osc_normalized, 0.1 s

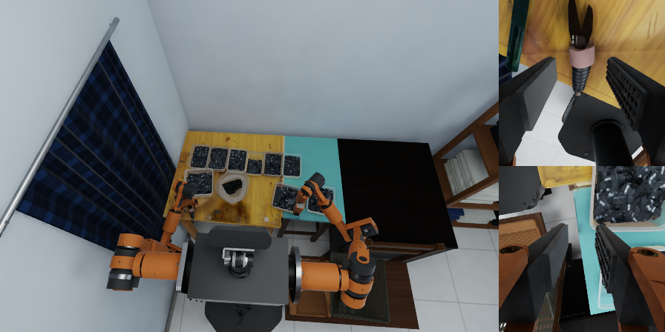R 370 -249 165, 9 -2 -100, 98 -18 10, 24. L 373 329 53, -1 0 -100, 43 -90 -1, 44. Camera -105 -35 1535, 46 3 -89, 6 -100 0

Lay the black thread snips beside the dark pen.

[0.000, 0.000, 0.000, 0.000, 0.000, 0.000, 0.27, -0.003, -0.031, 0.102, 0.000, 0.000, 0.000, -0.26]
